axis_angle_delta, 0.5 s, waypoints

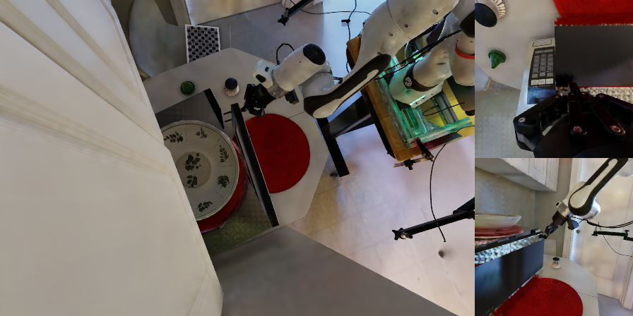R 702 -111 280, 57 -3 -82, 4 100 -1, 0. Camera 842 193 1249, -5 -14 -99, -94 35 0

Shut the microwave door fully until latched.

position: 4.6 -0.2 -0.5; rotation: 0.14 -0.24 0.96 2.2; gripper: 0.0
